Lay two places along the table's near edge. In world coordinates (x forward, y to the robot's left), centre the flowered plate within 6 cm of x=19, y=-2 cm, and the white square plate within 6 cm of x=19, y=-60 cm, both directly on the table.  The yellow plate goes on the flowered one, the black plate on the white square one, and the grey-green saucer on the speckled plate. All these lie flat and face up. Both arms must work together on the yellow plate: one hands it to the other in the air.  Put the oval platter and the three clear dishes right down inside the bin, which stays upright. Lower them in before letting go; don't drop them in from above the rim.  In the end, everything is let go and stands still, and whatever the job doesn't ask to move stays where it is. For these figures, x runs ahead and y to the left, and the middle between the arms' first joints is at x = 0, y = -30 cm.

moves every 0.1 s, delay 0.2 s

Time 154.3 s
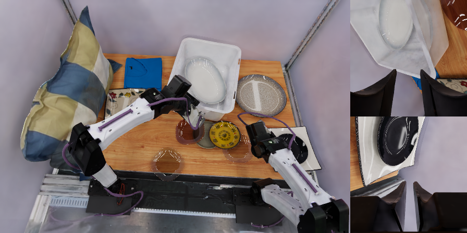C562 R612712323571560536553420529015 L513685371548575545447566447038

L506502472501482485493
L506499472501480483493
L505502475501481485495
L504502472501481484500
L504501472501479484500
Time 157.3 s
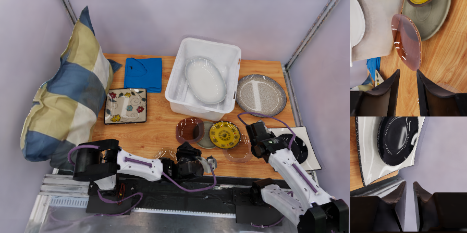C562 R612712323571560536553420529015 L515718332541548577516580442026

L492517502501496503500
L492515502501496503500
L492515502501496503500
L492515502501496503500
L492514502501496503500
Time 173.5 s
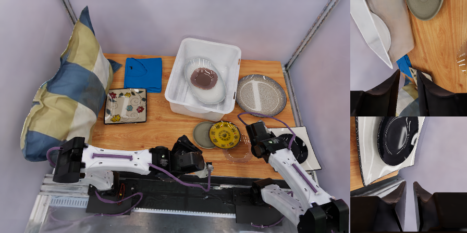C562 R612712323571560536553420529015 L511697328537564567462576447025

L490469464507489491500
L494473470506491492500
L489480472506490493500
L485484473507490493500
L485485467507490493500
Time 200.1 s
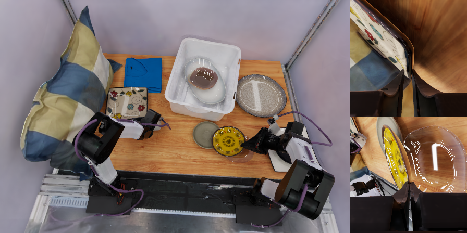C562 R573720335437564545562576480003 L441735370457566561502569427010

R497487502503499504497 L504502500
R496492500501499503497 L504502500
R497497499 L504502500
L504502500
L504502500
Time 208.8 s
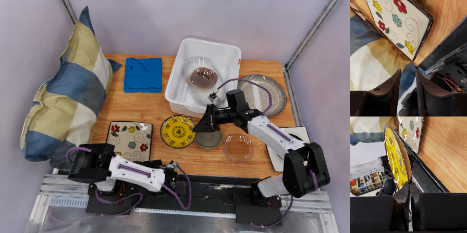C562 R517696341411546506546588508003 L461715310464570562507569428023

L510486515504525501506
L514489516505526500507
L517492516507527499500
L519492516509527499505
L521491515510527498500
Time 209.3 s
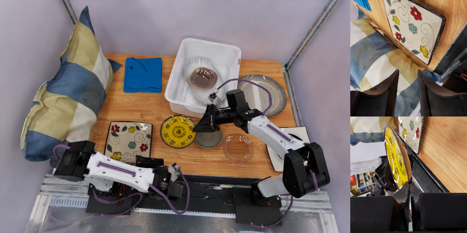C562 R517696341411546506546588508003 L465706313482569570491570429030

L523488514512527498506
L523486513513526497500
L523483512515525497506
L523481511517524497500
L532477510516520497500
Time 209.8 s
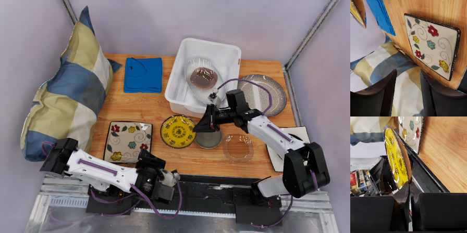C562 R517696341411546506546588508003 L472701317508562578473577442037

L542475509516517498500
L540481507512511498500
L535486504508507497500
L527490503504503496500
L523491502503501496500
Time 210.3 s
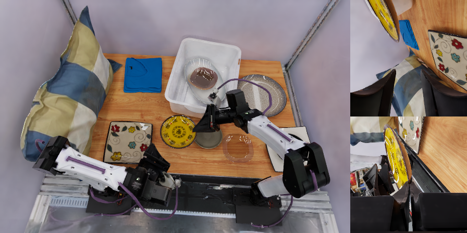C562 R517696341411546506546588508003 L480694319527550582461584462040

L521493502502500495500
L520494502502499495500
L518495502501499495500
L515496502501499495500
L512497501501499495500
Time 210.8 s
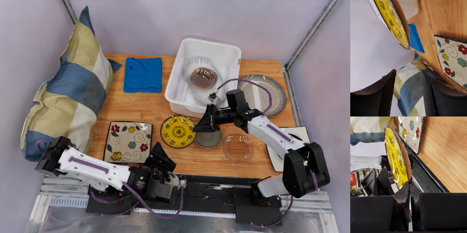C562 R517696341411546506546588508003 L486691320528549583459584464040

L510499501501499495500
L510499501501499495500
L510499501501499495500
L509499501501499495500
L506498500500499496500
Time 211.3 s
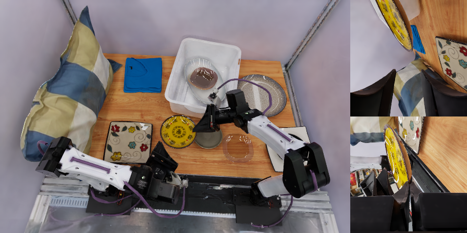C562 R517696341411546506546588508003 L487691320529548583460584465040

L504498500500499497500
L502499500
hold
hold
hold
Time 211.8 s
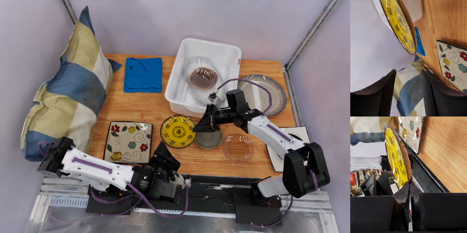C562 R517696341411546506546588508003 L489690320530547583463586465040

hold
hold
hold
hold
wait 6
L500504502500500500500
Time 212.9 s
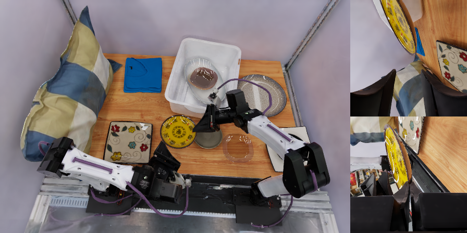C562 R517696341411546506546588508003 L489690320530547583464586465040

L501507505501500498500
L502514509501500496500
L504520512502501495500
L507518514502502494500
L511513514502503493500
L512506510501503493500
L513504509501504494500
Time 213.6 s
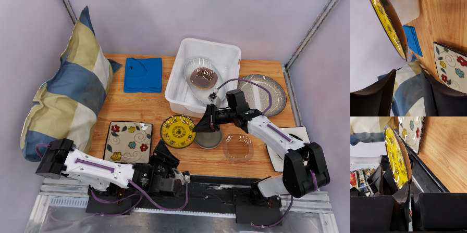C562 R517696341411546506546588508003 L488697324528545585467587465040

L513503507500504496500
L511505508499504497500
L510505506499504498500
L510507505498505499500
L509508505498505499500
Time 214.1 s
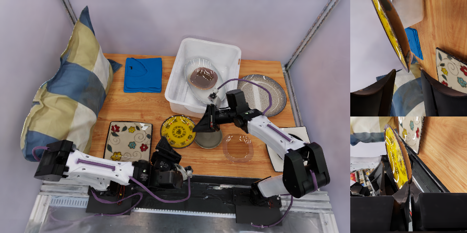C562 R517696341411546506546588508003 L491698329529542586471590467040

L509509506498505499500
L509508504498505499500
L509506500498505500460
L508504498498505499460
L507505497498505500475
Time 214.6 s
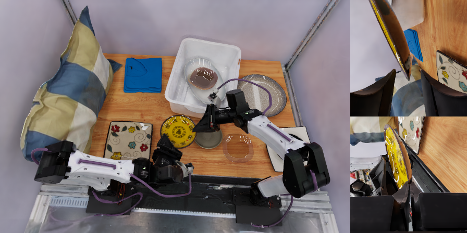C562 R517696341411546506546588508003 L492699332530541586472590466033

L506505498498504499500
L506505498498504499500
L506504498498503499500
L506504498498503499497
L505503498498503499497
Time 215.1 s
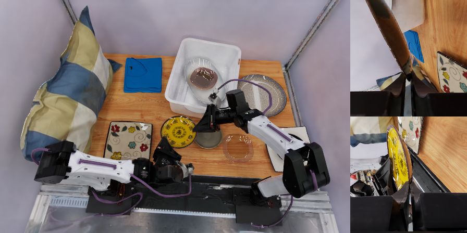C562 R518696341412546506547588506004 L492699332531541586471590467004

L505502498498503499497
L504502498498502499497
R499499499 L504502498
L504502498
R499499499 L504501498
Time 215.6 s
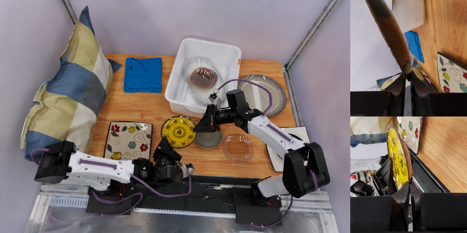C562 R518696341412547506547588506004 L492700332531541586471590468004

L504501498
R499499500502498501522 L503501498
R499499500502498501522 L503501498
R498498499501499501519 L503501498
R499500501 L498497501
R499500502 L497496502
R499500502 L497496502
R499500502 L497496502
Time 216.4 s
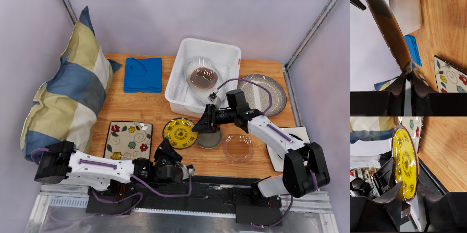C562 R518696341411545505546588509025 L494701331534544583471589465004

L497497501
L498497501
R505498501 L498498501
R511496500 L499498501
R519492499 L495500500500497501497
R526489498 L491501499500494501497
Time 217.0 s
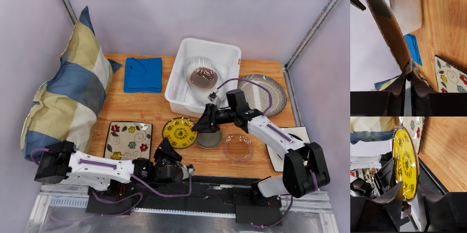C562 R517695341411545505545589509025 L494701331533543584471589466004

R535483497 L479506499498487502497
R539481496 L469510498498480503497
R537489495499501498500 L458512497497474504497
R534500494497503497500 L452510497499470503497
R538513494496506495500 L451506498501470502497
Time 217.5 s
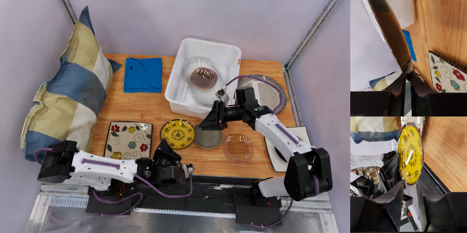C562 R526690343410544508544589511025 L490704330525549583472586458004

R544519496496510494500 L452503499502471502497
R546522496495512494500 L456500501504475502497
R547526492494513494500 L459498501504476502497
R547527489494513494500 L461500501503477502497
R548529488494513493500 L462501500502478503497
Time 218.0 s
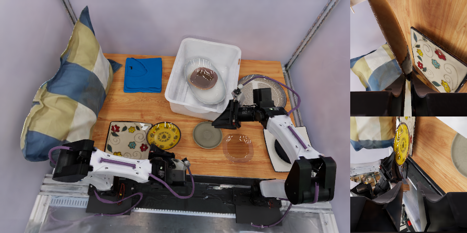C562 R539691345413545520548588508025 L478710329498556583484582445004

R549530485494514493500 L463502499501479504497
R548531481494515493500 L463502498501479504497
R546532478493515493500 L464502498500479505497
R544532474493515493500 L463502497500479505497
R543532472492515493500 L463503497499479506497
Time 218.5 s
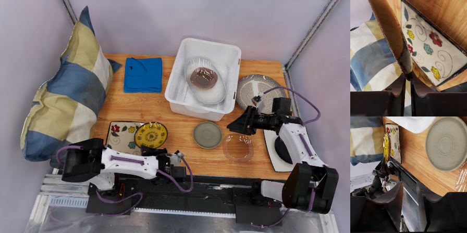C562 R556698345421549536552586499025 L467713328477558578498580440004

R539533470491515494500 L464502496499481506497
R536534466490516494500 L463504496499481507497
R533534462490516495500 L461505495499481508497
R527531462490514496500 L461506495499483509497
R523532459490515497500 L465513495499487510497
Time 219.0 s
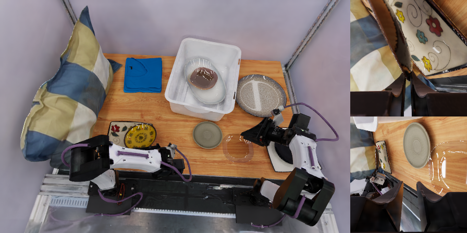C562 R573706340434553553555582486025 L458717328459562567514577438004

R519534456489516498500 L471519495499492510497
R513531459489514499500 L479518497500496509497
R512530459489512500500 L484518498501498506497
R512531459490509502500 L488517500502499504497
R510529461490508503500 L487513500503499504497
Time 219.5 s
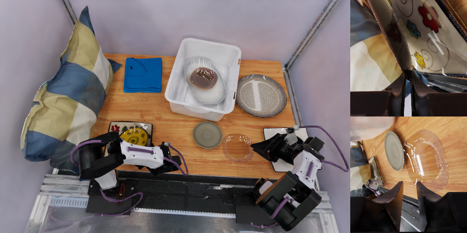C562 R584715331451558565555579472025 L451724326447562559518575437004

R507527464491503505500 L487511500503499505497
R503522469492498505500 L488512500502499504497
R498514475494496505500 L489510499501498504514
R494508480494496505500 L489509498501498503512
R490501486495496503500 L490506497500498502510
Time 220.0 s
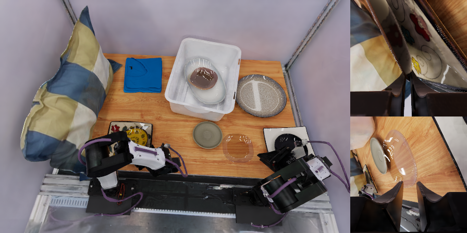C562 R593724323460561568552577463025 L450728327447559560516577438004

R489498488495497504500 L487500498501498504500
R489498488494498506500 L485498498501499505500
R489497488494499506500 L484497499501499506500
R489497490495499506500 L487494498501499506500
R489497491495500507500 L494492498501500504500
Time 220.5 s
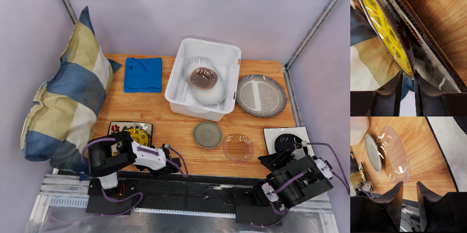C562 R594726321459562567555575464025 L450731326447561559519576438016

R490497494496500506500 L501486494501501504500
R492497496497501505500 L506482491501501504500
R495498498498501504500 L511476488501501503500
R497499499 L515473486
L510463487
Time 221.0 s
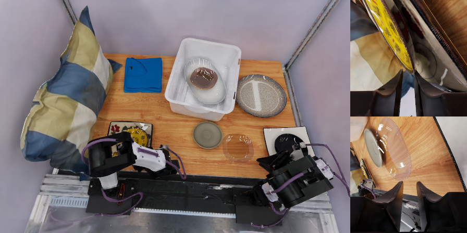C562 R592725319456563564552576462025 L449729325445559559518577439016

L505454488499499503500
L501448490499498503500
L489447496496495501508
L477449502493492500508
L472457504492491500506
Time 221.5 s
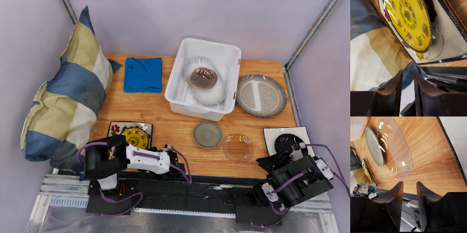C562 R591725319455563564551576461025 L454718321446559560519578440016

L465465505490490499511
L462472504489491499510
L462477503488492498507
L460479500490493497512
L464483497491496497512
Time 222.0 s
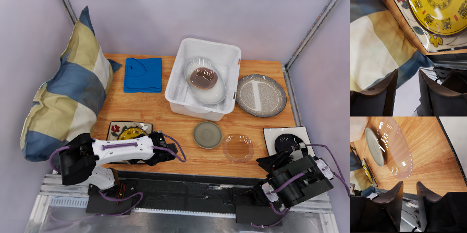C562 R591725319455563564551577461025 L443706324441567546536572441033

L467486495492497498509
L471489494492499499500
L476491494492500500500
L484494495492502501500
L487496494493502501506
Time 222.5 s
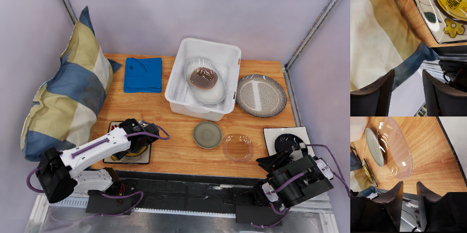C562 R591725319455563564551577461025 L430701325442573535549566443044

L489497494494502501506
L488496494496501500500
L488496493496501500500
L488496493496501500500
L488497493496501500500
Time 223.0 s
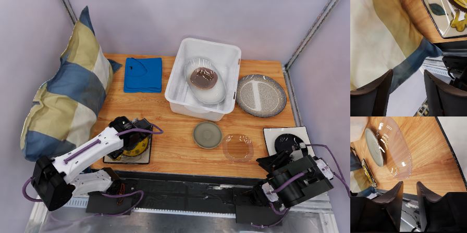C562 R591725319455563564551576461025 L426700324442575531552564443050

L489498494496501500500
L492498495496502500500
L496499496496503501500
L498500497496504501500
L499500498497503501500
